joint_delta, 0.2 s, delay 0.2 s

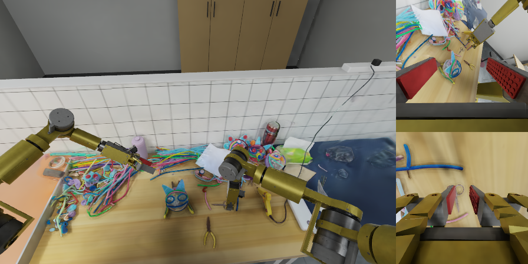R joints -56 101 -149 56 23 -84 -25, 479 -153 49, -1 -1 -100, -98 18 1, 26. L joints -128 -73 122 -69 -83 78 32, 533 176 255, -4 -81 -59, -76 -36 54, 83. Torso joints 322. Base. Camera 63 0 883, 74 -1 -67, -1 -100 1

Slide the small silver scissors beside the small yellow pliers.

R510512505456502525485529 B500500500
